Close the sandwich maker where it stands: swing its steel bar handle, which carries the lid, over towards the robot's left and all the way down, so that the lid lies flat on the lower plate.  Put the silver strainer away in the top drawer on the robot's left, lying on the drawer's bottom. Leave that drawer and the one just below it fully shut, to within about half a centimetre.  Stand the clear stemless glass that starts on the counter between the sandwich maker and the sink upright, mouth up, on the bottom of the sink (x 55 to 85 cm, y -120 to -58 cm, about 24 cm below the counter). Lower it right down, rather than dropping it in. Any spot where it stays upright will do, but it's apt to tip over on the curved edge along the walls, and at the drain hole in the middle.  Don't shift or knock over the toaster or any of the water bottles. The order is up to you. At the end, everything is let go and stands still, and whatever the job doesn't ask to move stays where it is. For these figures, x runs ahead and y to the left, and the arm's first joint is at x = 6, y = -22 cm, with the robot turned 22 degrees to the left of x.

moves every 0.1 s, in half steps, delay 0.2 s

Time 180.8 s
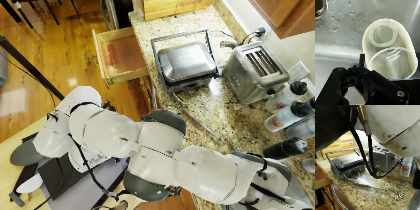C565 R616720236522597512454500589073e498611266

R500576500
R504580498
R507580496
R507586496
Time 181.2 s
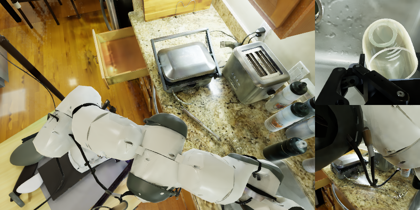C565 R614731237521597512454499589073e500616266

R509568495
R509572495
R509570495
R509568495
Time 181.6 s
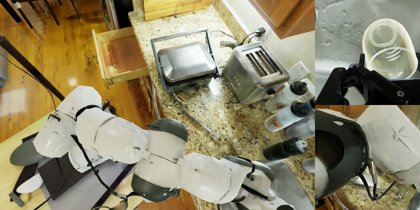C565 R614742237521597512454499589073e501625265

R509564495
R509550495
R509540495
R509532495
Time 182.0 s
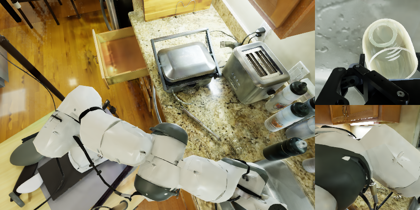C565 R614752237521597512454499589073e502633265

R506526495
R506518495
R504518495
R503518496
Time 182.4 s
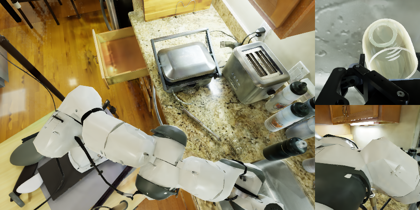C565 R615757237521597512454499589073e502639266

R501520497
R501522497
R501518497
R501512497
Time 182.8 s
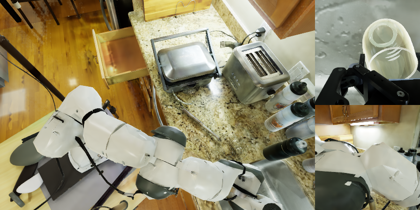C565 R615759237522597512454500589073e502642266

R499508498
R497506499
R497506499
R496506500
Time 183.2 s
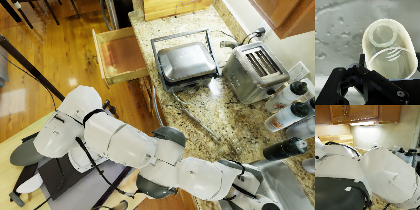C565 R616760236522597511454500589073e502644266

R496506500
R495504503
R493504504
R493504504
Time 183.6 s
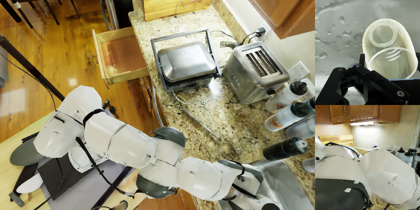C565 R616760236523597511454501589073e502644266

R493504504
R493504504
R495504503
R495504503
R495504503499500503514
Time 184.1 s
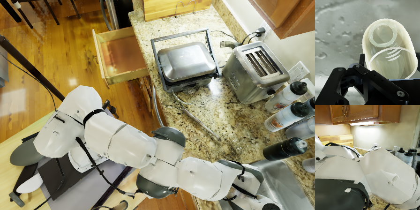C565 R616760236522597511454500589073e502644266

R496504502499500503510
R496504502501500502510
R500502500500502500505
R507492496
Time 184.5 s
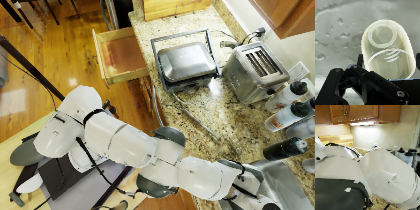C565 R615761237521597512453499589081e502645266

R509488495
R511486494
R509488495
R505492497
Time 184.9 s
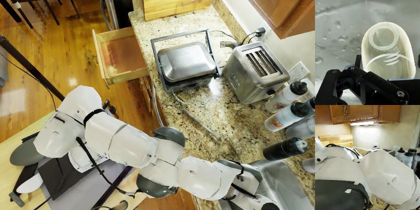C565 R615762237520597512453499588083e502645267

R502494499
hold
R501476497
R502454495
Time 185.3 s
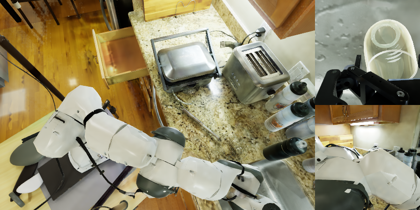C565 R615761236521597511454500589083e502645267

R497426495
R488406495
R476388497
R466380500
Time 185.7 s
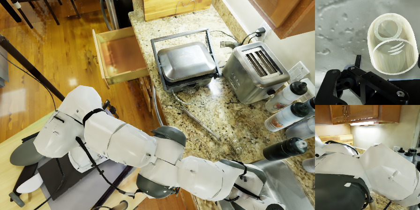C565 R617755235523597511455501589083e502641266

R463412503
R463448508
R464482514505498504500
R469502514505498504500
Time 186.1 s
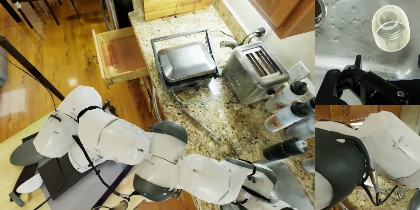C565 R617738233523597509455502589083e502627265

R477508512
R485504510
R490498507
R497494504
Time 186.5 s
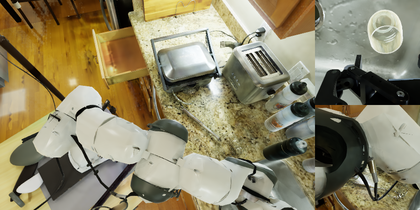C565 R614739234521597510455500589083e501623265

R501492502
R502496499
hold
hold
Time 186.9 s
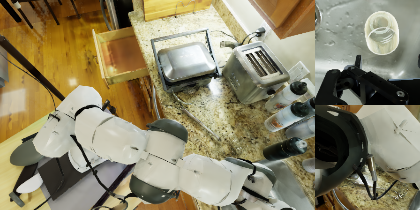C565 R613738235521597511455499589083e501622264

R502504499
R503504501
R504502500
R504502500
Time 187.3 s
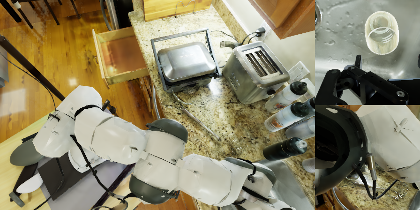C565 R613738235521597511454500589083e500621264

R504502500
R504502500
R504502500
R499456498500508500500
R494408497501514502500
R487366496500520504500
R473338496500524509500
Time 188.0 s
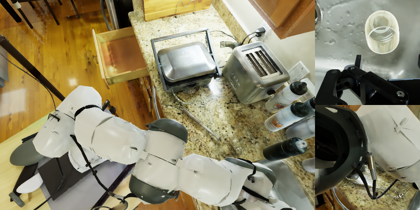C565 R614737235522597511454500589083e500620265

R456328502502526512500
R444330509503526514500
R431344529503528514500
R421356548501528515500
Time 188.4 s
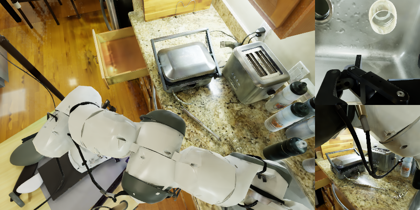C565 R616715233524597509462501592083e497607266

R410384569502534517500
R403406586502540517500
R401436592503546519500
R404456592502550517500
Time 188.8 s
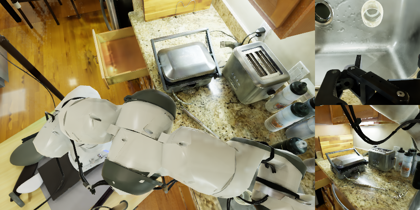C565 R610694239523597508473498596083e490591272

R418470572501544515500
R423478569500540513500
R428482566498538510500
R428484571497538508500
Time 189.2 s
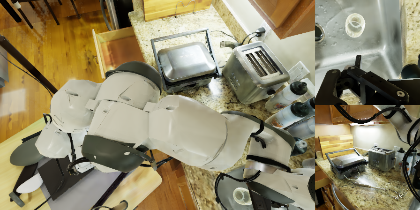C565 R600688253517598506492495600083e483579280

R443484552497530506500
R443482552495528507500
R443480554494530505500
R440480562494532505500
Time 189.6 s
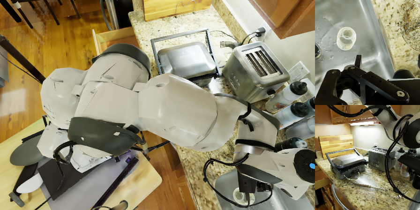C565 R593687264514599506506493600083e478573286

R451482548494526505500
R448480552494526505500
R446480553494530505500
R442480562494532505500
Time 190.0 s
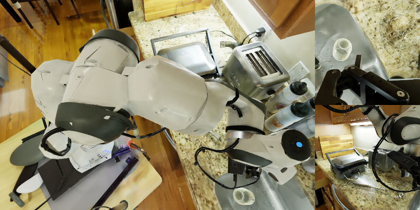C565 R586686274511599505517493598083e473569290

R452480547495526503500
R452480552495528503500
R451478553495530503500
R446478562494532505500
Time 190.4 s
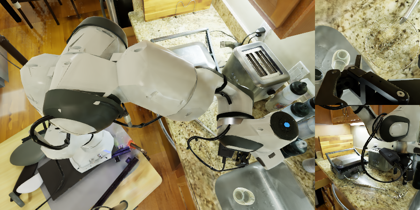C565 R580685284509600504528494596083e469566294

R455480548495526503500
R453480553494532505500
R450480555495538507500
R455482548495536507500
